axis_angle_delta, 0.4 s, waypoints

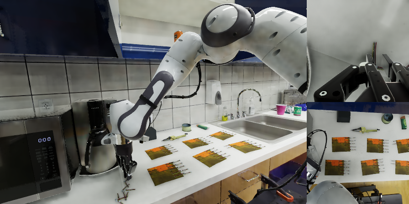R 480 407 22, -2 -2 -100, -92 -38 3, 20. Camera -46 487 424, 91 -39 -13, -40 -91 -5

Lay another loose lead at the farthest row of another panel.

position: 0.2 0.1 -1.3; rotation: 0.54 -0.39 0.75 2.3; gripper: 2.0
